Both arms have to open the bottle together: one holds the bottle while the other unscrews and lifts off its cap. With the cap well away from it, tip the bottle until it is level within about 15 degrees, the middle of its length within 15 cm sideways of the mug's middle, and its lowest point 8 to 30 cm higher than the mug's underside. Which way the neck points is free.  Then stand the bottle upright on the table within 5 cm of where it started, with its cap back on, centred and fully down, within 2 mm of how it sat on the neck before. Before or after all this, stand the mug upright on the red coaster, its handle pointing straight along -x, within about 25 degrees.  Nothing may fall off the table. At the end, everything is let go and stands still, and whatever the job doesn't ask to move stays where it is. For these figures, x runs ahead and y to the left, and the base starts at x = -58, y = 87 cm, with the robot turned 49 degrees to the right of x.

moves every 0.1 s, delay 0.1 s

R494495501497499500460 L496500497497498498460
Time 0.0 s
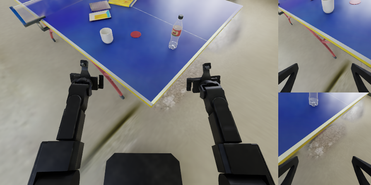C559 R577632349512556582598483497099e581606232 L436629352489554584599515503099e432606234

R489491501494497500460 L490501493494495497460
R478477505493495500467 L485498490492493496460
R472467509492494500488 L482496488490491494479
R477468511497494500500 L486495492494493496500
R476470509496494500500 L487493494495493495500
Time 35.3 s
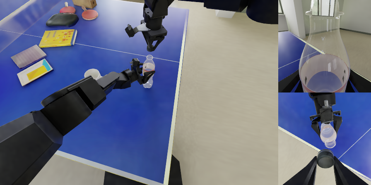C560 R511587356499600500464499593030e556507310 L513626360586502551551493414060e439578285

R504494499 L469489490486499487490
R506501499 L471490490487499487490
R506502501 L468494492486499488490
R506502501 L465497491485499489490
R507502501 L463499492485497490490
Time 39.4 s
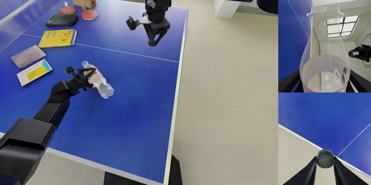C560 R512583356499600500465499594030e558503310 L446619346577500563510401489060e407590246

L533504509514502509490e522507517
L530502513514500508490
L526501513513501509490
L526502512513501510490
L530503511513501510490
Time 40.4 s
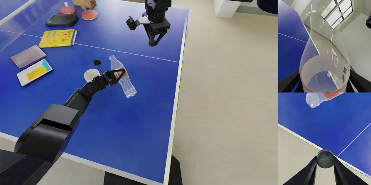C560 R512583356499600500465499594030e558503310 L479621352582498557540432439060e422591261

L530500511513501509490
L531498510514502509490
L532498511515503510490
L532498511515502510490
L532499511514502511490
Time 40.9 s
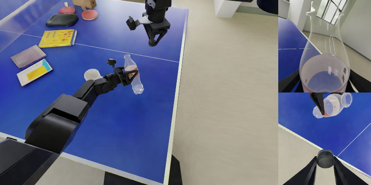C560 R512583356499600500465499594030e558503310 L494623355584497554549460422060e428588269

L533499508514503511490
L533497508514503510490
L533497510515503510490
R501511502 L532505509513502509490
R502519503 L527513508509502507490
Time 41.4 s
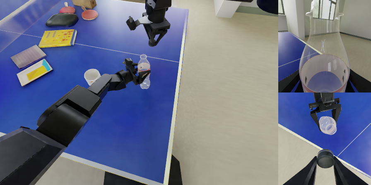C560 R513584356499600501465499594030e558504310 L510623358586498551551492414060e436585276

R501520502 L517515505504501505490
R498520500 L504514505500500504490
R496517501 L495510505
R495517499 L494508506499499503490
R495516498 L497505505e504496505
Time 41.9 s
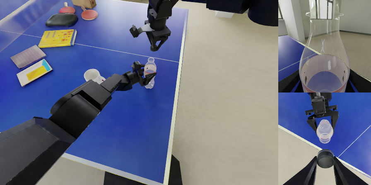C560 R515592357500600501465499594030e558509310 L517628359587499550550500413060e445582283

R495512499 L499502504
R495510500 L498504504
R495509500 L496504504
R495510500 L496504503
R495510499 L496504502
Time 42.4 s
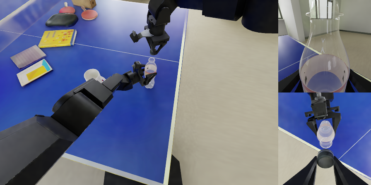C560 R515596357500600500465500594030e557512310 L518629360587499549549500413060e446581284

R495509499 L496504502
R496506499 L496503502
R496504500 L496503502
R496502500 L497503501
R496502500 L498503500
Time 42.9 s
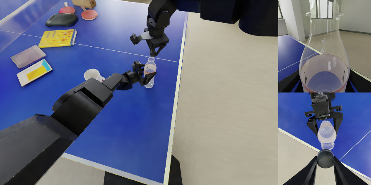C560 R515599357500600500465500594030e556514311 L517629360587499550550500413060e446580284

R495502499 L499502499
R495502499 L499502499
R496502499
R498502500
hold
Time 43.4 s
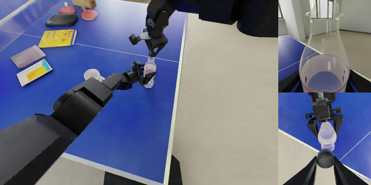C560 R513599357499600500465500594030e556514311 L517629361587500550550500413060e446580285

hold
hold
hold
R500502501
R500505504499500500490
R500504503
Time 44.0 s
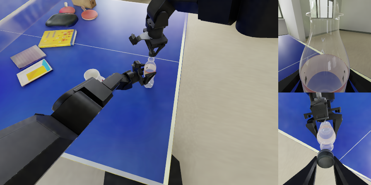C560 R513600357499600500465500594030e555514311 L517629361587500550550501413060e446580285

R500502503
R502499501
R502499501
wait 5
R503500501
R505501501501501499490
R505500501
R504500498
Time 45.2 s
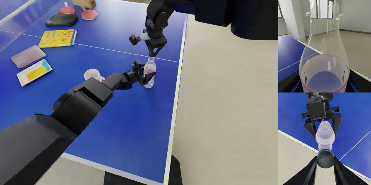C560 R514600358500600500466500594030e553515311 L517629361587500550550501413060e446580285

R501500497
R500500497
R500500498
R500500498
hold
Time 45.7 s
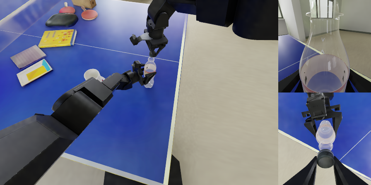C560 R514601358500600500466500594030e554515311 L517629361587500550550501413060e446580285

R500503499499499501490
R499507499
R500509501
R500512500
R500513500
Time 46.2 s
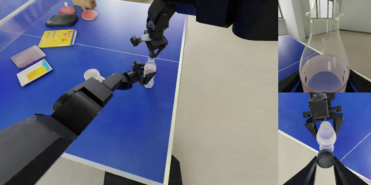C560 R514602357499600499465500594030e554516311 L517629361587500550550501413060e446580284

R499511501
R499510500
R500511500500506500490
R500510500500510500490
R501511498499514500490
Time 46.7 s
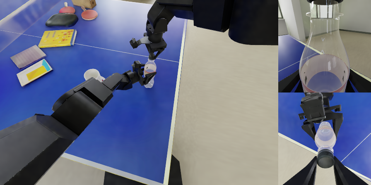C560 R514605358499600500470499595030e554519311 L517629361587500550550501413060e446580284

R501509499499516500490
R501508499499526500490
R501507498499537500490
R502506497499539500490
R502505497499538500490e524517496
